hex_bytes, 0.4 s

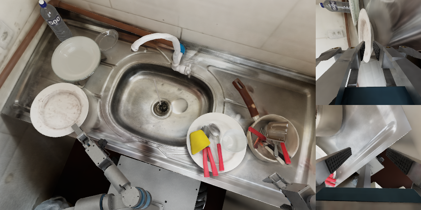R 412 852 -93, 0 100 1, 50 1 -87, 93. L -313 862 137, -66 39 64, 23 92 -32, 23. Camera 912, 0 96 26, 100 0 0

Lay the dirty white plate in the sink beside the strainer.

8008008008008008000267F78078FB800800800BD3
